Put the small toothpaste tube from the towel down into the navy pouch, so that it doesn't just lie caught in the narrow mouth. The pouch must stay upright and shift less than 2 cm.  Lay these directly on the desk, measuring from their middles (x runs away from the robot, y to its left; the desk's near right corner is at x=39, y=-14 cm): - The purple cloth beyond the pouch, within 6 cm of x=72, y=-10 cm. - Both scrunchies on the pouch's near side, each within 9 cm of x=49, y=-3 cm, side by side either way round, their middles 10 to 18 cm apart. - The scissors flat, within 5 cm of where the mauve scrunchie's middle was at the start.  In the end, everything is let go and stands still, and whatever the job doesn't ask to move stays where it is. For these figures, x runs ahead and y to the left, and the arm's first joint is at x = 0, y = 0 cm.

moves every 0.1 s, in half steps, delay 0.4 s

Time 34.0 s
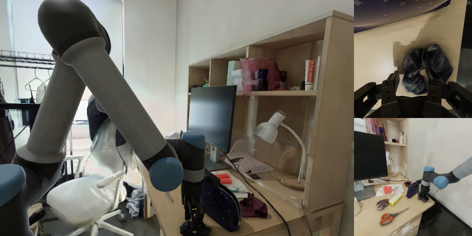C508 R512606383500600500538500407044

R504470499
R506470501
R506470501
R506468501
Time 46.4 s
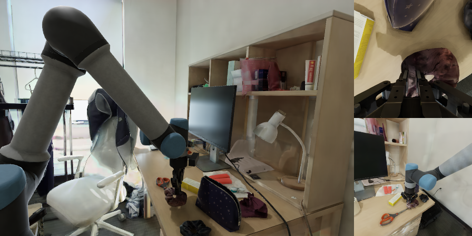C508 R500600419500600500471500404012

hold
R500502500500500502532
R500502500500500500532
R500502500500500500532
R502500500500500500522
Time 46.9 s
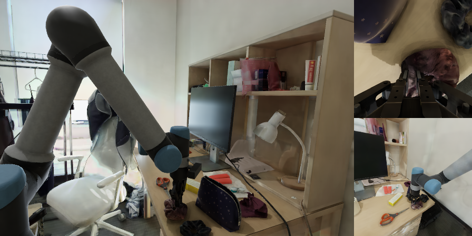C508 R501606408500600500461500408012

R500502500500500502510
hold
R500492500
R500482500
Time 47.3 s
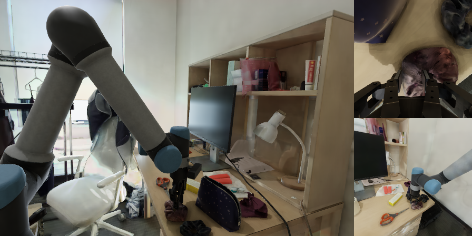C508 R501607408500600500461500408039

R500474500
R502472500
R502470501
R504470501
